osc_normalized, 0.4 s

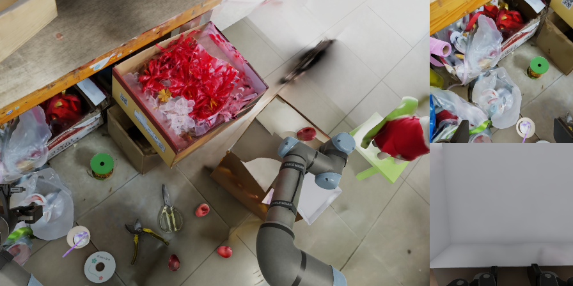R 533 -695 348, 0 1 -100, -58 81 1, 35. L 371 276 603, 48 0 -88, 1 -100 0, 87. Camera 157 17 1525, 38 -27 -89, -9 -96 25

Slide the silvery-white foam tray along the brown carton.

[0.017, 0.010, 0.194, 0.001, 0.000, 0.005, -0.69, 0.000, 0.000, 0.000, 0.000, 0.000, 0.000, -0.99]
